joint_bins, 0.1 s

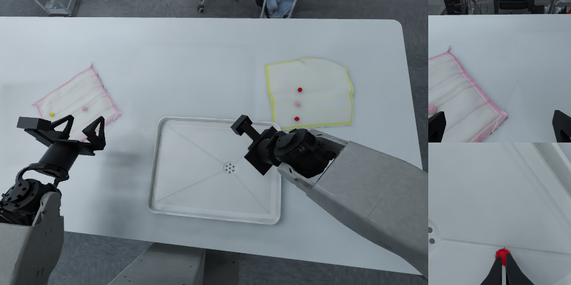R joints -35 -68 73 118 -58 -53 -2, 405 -219 48, 17 24 -96, 79 -62 -1, 4. L joints -32 5 2 -126 4 26 0, 441 248 125, 93 0 -37, -1 -100 -2, 89. Camera 323 -145 541, 19 8 -98, 8 -99 -7

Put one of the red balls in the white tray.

123 128 135 127 126 130 127 0 128 128 128 128 128 128 128 253
